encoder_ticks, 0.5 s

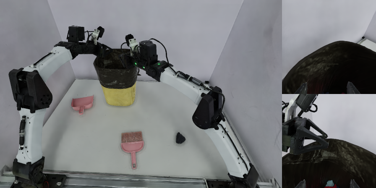R joints 44 141 144 -10 1 1, 510 90 355, 73 68 -11, 68 -73 -2, 55. L joints -11 127 130 -24 30 8, 600 201 347, 71 -63 -30, -66 -75 3, 56. Camera -161 -12 682, 75 1 -66, 3 -100 2
2550,3652,3687,1940,2059,2062,55,1925,3494,3529,1780,2384,2137,56

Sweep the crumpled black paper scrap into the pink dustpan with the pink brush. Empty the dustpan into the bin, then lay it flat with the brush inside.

2701,3362,3303,1800,2234,2269,56,1897,3066,3039,1780,2160,1959,56
